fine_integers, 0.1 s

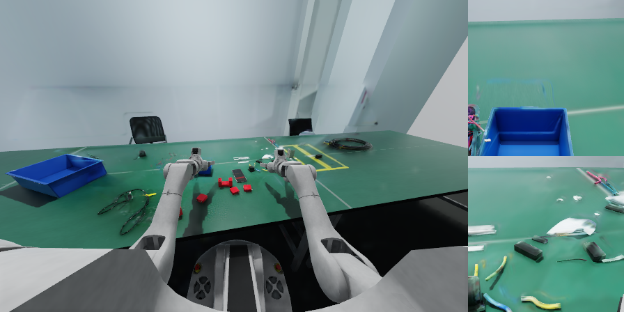R 511 -220 121, 90 0 -44, 0 -100 0, 119. L 520 220 131, 90 -2 -43, -1 -100 2, 119. Base. Camera -242 25 574, 89 0 -46, 0 -100 0
51051,-21952,12074,26697,30,16554,11875,51994,21970,13066,26355,-23,16640,11912,0,0,0

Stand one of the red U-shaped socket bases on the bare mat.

51052,-21952,12076,26703,31,16544,11875,52010,21969,13062,26360,-23,16632,11912,952,-335,-44
